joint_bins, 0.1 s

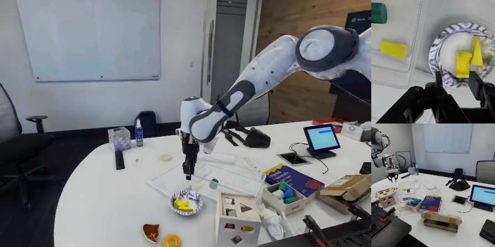R joints 17 52 17 -92 -23 139 -10, 577 358 153, -1 -2 -100, -81 58 0, 41. Camera -157 618 681, 89 -28 -35, -29 -96 3

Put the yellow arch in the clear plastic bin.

132 133 127 133 128 127 130 120
